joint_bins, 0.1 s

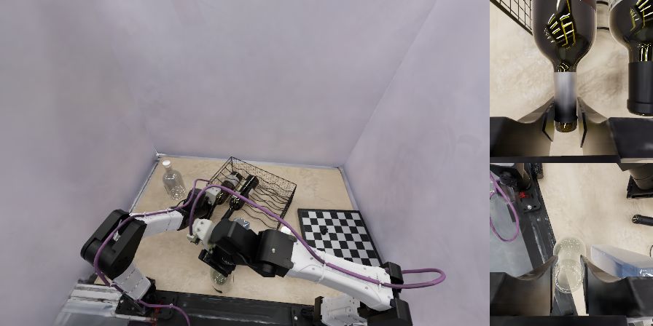R joints 75 82 84 -47 2 1, 97 55 259, 19 67 -72, 96 -27 0, 33. L joints -23 95 44 6 -1 5, 366 159 44, 66 -25 -71, -43 -90 -8, 27. Camera -94 -27 873, 70 3 -72, 8 -100 3

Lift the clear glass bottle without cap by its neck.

129 133 142 117 128 128 0 128 130 131 127 129 128 0
